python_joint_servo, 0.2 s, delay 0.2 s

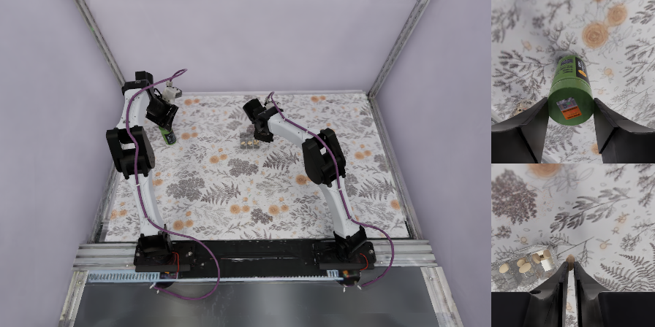R joints 34 133 110 -45 25 48, 459 -55 53, 53 -16 -83, -32 -95 -1, 9. L joints 7 132 122 -63 15 40, 492 352 106, 32 -21 -92, -57 -82 -1, 49. Camera -196 25 966, 51 0 -86, -1 -100 -1
right.servo_j([0.590, 2.328, 1.923, -0.777, 0.445, 0.834])
right.gripper.move(0.009)
left.servo_j([0.124, 2.307, 2.134, -1.107, 0.256, 0.702])
left.gripper.move(0.049)

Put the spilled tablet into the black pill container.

right.servo_j([0.694, 2.335, 1.936, -0.675, 0.424, 0.663])
right.gripper.move(0.005)
left.servo_j([0.120, 2.308, 2.134, -1.111, 0.255, 0.702])
left.gripper.move(0.006)
